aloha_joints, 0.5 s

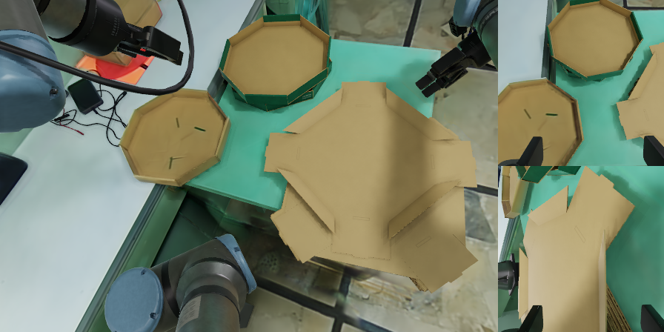R joints -77 -148 -44 -115 136 -55, 680 -85 90, -56 61 -56, 48 -32 -82, 85. L joints -46 -53 -110 -86 72 40, 372 362 415, 48 -1 -88, 1 -100 1, 87. Camera 91 13 751, 35 32 -88, 37 -91 -18
[-0.796, -0.932, -1.928, -1.492, 1.248, 0.697, 1.00, -1.340, -2.592, -0.774, -2.006, 2.366, -0.957, 0.97]

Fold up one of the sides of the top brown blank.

[-0.796, -0.932, -1.928, -1.492, 1.248, 0.697, 1.00, -1.333, -2.571, -0.858, -1.933, 2.375, -0.939, 0.38]
